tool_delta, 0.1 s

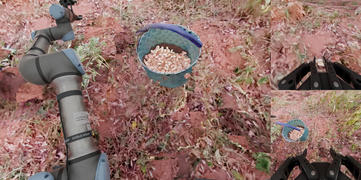R 388 328 268, 2 86 51, 100 1 -6, 88. L -451 740 996, -3 70 72, 100 4 1, 31. Camera 813, -3 88 48, 100 3 0

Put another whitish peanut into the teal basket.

L513527487497496504499
